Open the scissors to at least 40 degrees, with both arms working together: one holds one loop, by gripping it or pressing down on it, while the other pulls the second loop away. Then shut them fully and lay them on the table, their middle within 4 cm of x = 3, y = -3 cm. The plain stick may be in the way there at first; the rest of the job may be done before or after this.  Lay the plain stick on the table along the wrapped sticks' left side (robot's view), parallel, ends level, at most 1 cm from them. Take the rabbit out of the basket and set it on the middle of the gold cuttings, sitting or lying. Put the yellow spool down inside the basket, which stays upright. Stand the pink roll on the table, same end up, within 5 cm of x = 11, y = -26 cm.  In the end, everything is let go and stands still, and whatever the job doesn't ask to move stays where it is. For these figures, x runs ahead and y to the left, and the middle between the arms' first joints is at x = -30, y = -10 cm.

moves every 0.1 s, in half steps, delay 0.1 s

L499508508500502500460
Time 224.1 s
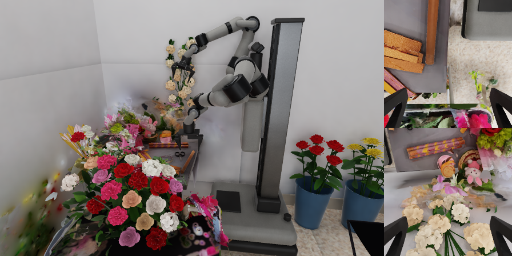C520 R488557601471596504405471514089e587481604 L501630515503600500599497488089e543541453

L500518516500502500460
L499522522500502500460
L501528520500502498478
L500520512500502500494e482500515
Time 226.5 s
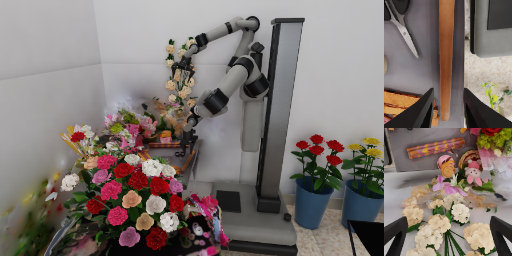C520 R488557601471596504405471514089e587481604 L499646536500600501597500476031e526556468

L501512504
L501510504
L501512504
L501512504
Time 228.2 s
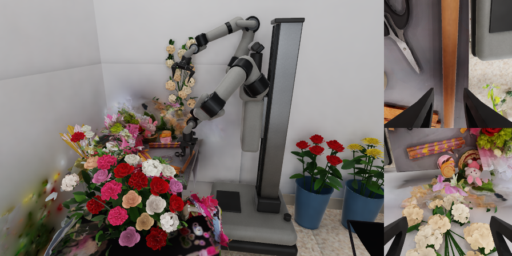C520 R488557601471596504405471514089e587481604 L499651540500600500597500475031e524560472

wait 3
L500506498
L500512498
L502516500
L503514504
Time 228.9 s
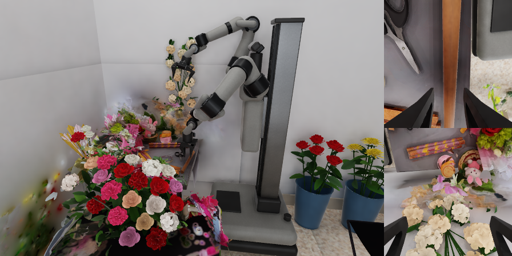C520 R488557601471596504405471514089e587481604 L498652539500600500597500475031e524561472

L503512504
L502512502
L502512502
L502510502
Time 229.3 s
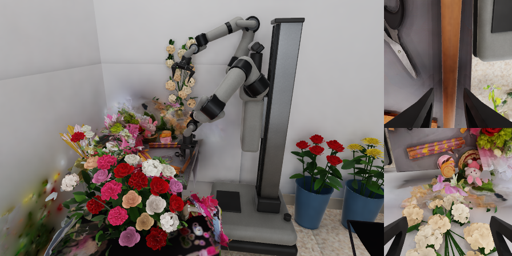C520 R488557601471596504405471514089e587481604 L499655539500600500597500475031e524563472

L501510504
L501510504
L502510502
L502510502
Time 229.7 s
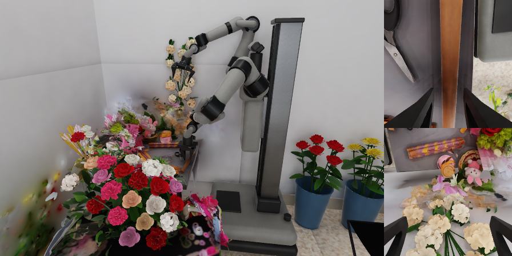C520 R488557601471596504405471514089e587481604 L499657540500600500597500475031e524564473

L500510502
L503510504500502500500
L501510504
L503508504
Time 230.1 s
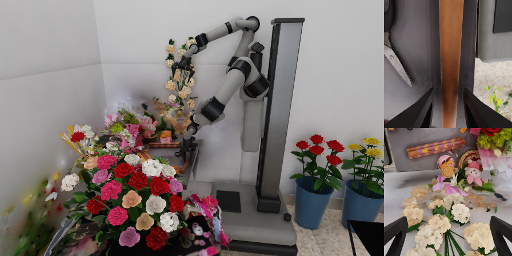C520 R488557601471596504405471514089e587481604 L499659539500600500597500475031e524565473

L502504502500502500478
L500500502500502500478
L500500502502500500490
L500500502502500500492
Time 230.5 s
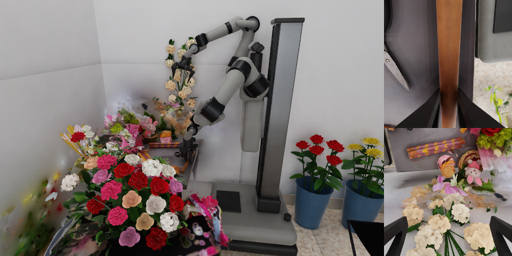C520 R488557601471596504405471514089e587481604 L499660539500600499597500474017e524566473

L500498502502500500493
L500500502500500500493
hold
hold
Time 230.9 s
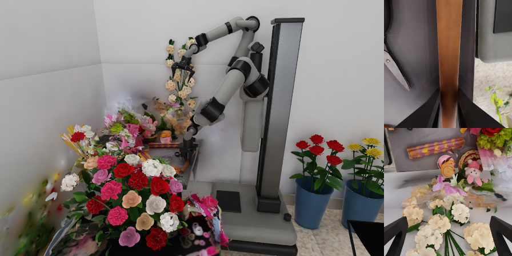C520 R488557601471596504405471514089e587481604 L499660540500600500597500474017e524566473

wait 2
L500488500
L500476502500502500490
L498468502
L495468495
L493474497498508498490
L488476504498514498490
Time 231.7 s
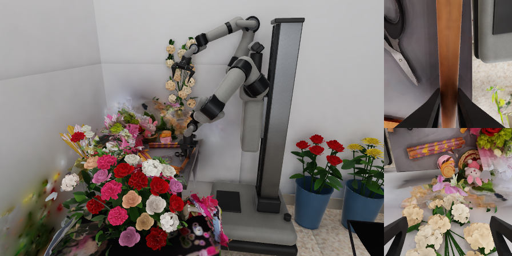C520 R488557601471596504405471514089e587481604 L499655541500600501596501472017e524563473

L483474507498516500490
L479474507498516502490
L487482506498512500490
L485490508498516500490
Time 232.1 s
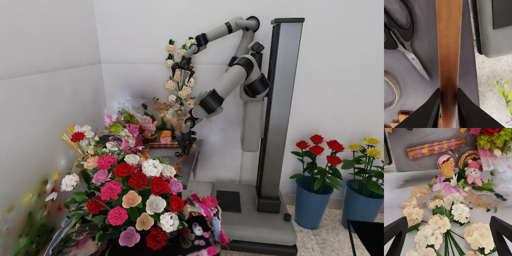C520 R488557601471596504405471514089e587481604 L496650543500600501592501462017e523557474

L482494513498522500490
L476490518498524500490
L483490511498514500490
L485494510498514500490
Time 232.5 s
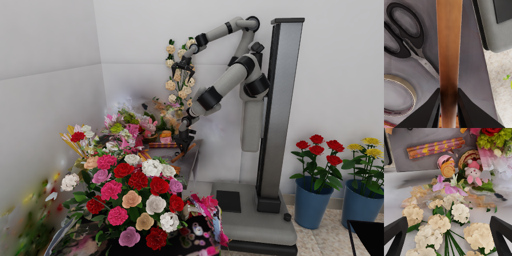C520 R488557601471596504405471514089e587481604 L493649546500600501586501450017e521555476

L482496513500522500490
L476492518500526502490
L474492516500524502490
L475494520502524502490
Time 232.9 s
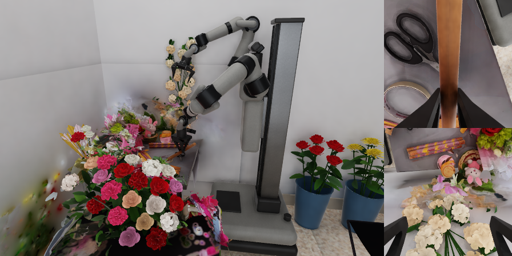C520 R488557601471596504405471514089e587481604 L490649549500600502578501437017e520554477

L475494520503522504490
L475494520505522505490
L475496522507522505490
L473496520509522507490
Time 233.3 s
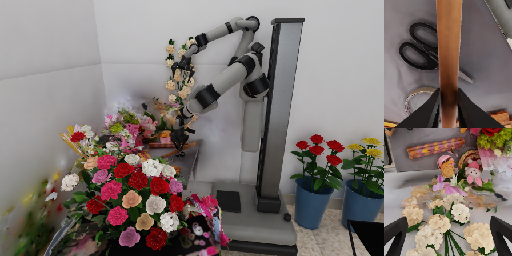C520 R488557601471596504405471514089e587481604 L486648553499600506566505425017e519553479

L475496524511522508490
L477500524513520508490
L479502521513518506490
L479502521513518506490
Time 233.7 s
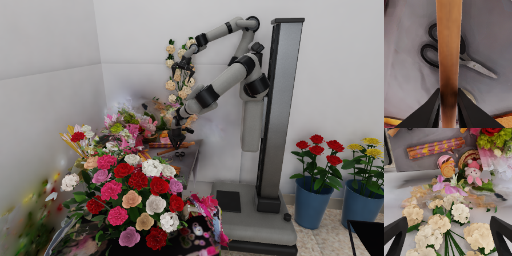C520 R488557601471596504405471514089e587481604 L481648557495599515553515416017e519554479

L479502523517520508490
L483502521515516506490
L483506519515514506490
L481504525520518509490
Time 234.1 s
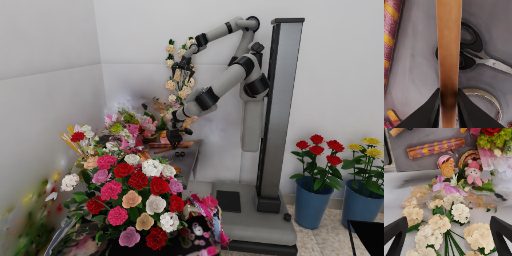C520 R488557601471596504405471514089e587481604 L478649562494596527541527413017e519557480

L485504520515516508490
L485506520515514506490
L482504527519516507490
L483504521517514508490
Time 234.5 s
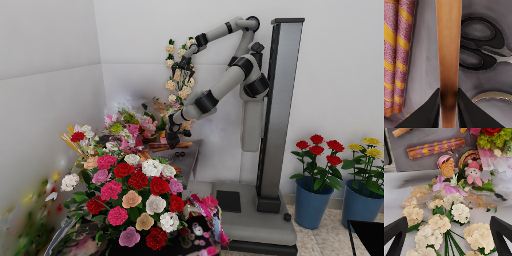C520 R488557601471596504405471514089e587481604 L475650566493592540528540413017e518560481

L487504518515514506490
L487502520515514506490
L485502522515514506490
L490502518511510504490
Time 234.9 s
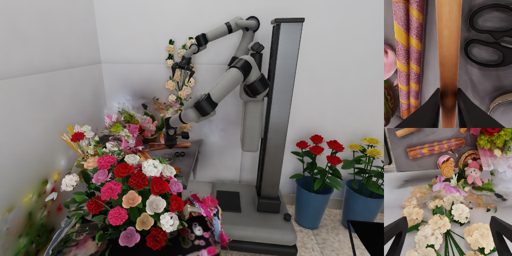C520 R488557601471596504405471514089e587481604 L472651570494586551517551416017e518563483

L490502516509508505490
L490502516509508505490
L488502516509508505490
L492502513508508503490
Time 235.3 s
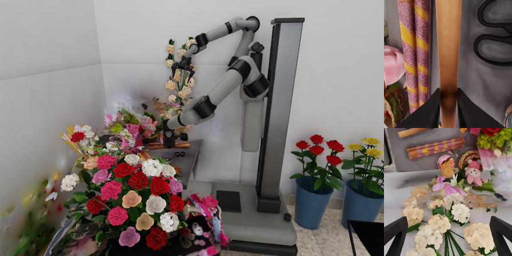C520 R488557601471596504405471514089e587481604 L470652572495582557510557418017e517566486

L492502513508508503490
L492502513507506505490
L496500511505504503490
L497500508
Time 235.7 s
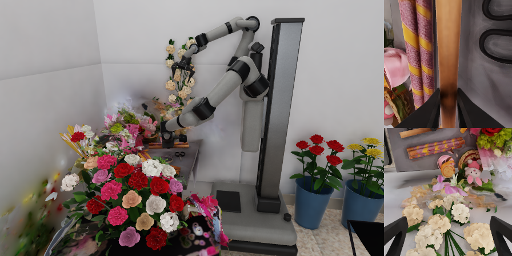C520 R488557601471596504405471514089e587481604 L469652574497579561505561421017e516569488

L493502507
L496504511502502502490
L498504512
L498504510
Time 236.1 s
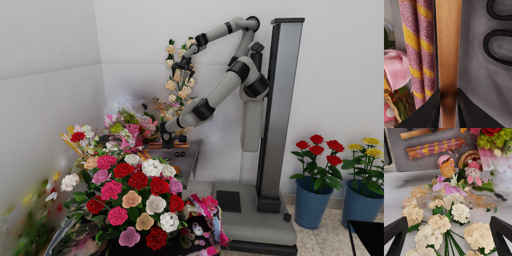C520 R488557601471596504405471514089e587481604 L469653576497578562504562422017e516570490

L496502511502502502490
L496502511
L496504511502502502490
L498504510
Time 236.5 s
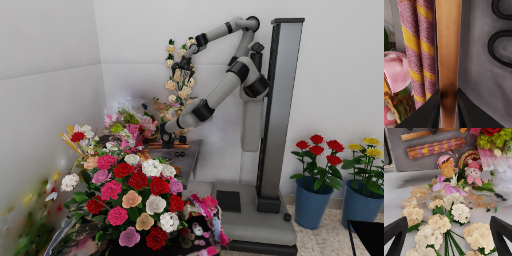C520 R488557601471596504405471514089e587481604 L469654577498578563503563423017e516571491

L497502508
L497498505
L494498503
L494498501
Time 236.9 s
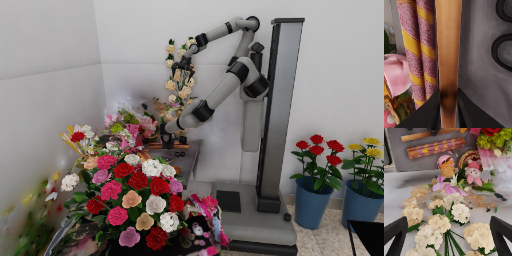C520 R488557601471596504405471514089e587481604 L469655578498577564502564423017e516572493

L496498503
L496496503
L496496503
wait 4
L498504502
L497506507
L497506508502502500490
